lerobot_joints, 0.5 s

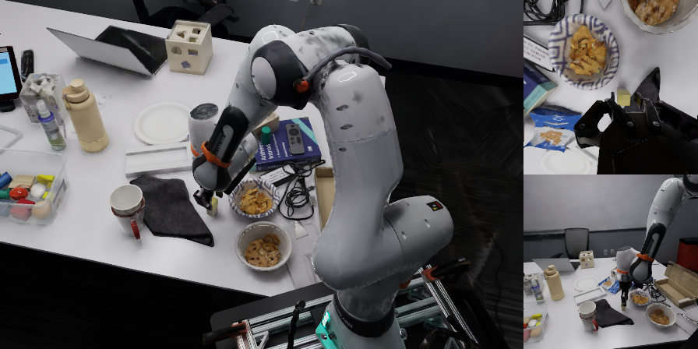R joints 7 37 13 -126 -24 162 -3, 485 209 64, 0 -1 -100, -68 73 0, 50. Camera -365 333 1159, 62 -20 -76, -29 -96 1
{"j1.pos": 7.5, "j2.pos": 36.8, "j3.pos": 13.0, "j4.pos": -126.3, "j5.pos": -24.4, "j6.pos": 161.6, "j7.pos": -3.3, "grip.pos": 57}

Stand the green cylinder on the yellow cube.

{"j1.pos": 6.6, "j2.pos": 36.7, "j3.pos": 13.8, "j4.pos": -126.3, "j5.pos": -24.3, "j6.pos": 160.9, "j7.pos": -3.7, "grip.pos": 57}
